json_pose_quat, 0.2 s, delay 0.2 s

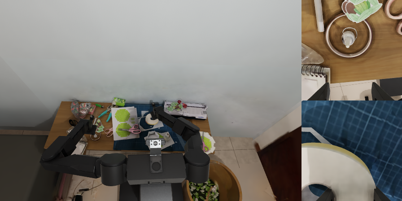R 526 -52 53, 18 6 -98, 33 -95 0, 40. L 363 463 116, 1 0 -100, -17 -99 0, 46. Camera -197 48 1354, 57 -4 -82, -4 -100 2
{"right": {"position": [0.526, -0.052, 0.053], "rotation": [0.015, -0.982, -0.165, -0.095], "gripper": 0.040}, "left": {"position": [0.363, 0.463, 0.116], "rotation": [0.000, 0.996, -0.086, 0.003], "gripper": 0.046}}

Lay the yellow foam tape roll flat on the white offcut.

{"right": {"position": [0.531, -0.040, 0.036], "rotation": [0.013, -0.981, -0.173, -0.086], "gripper": 0.000}, "left": {"rotation": [0.000, 0.996, -0.086, 0.004]}}
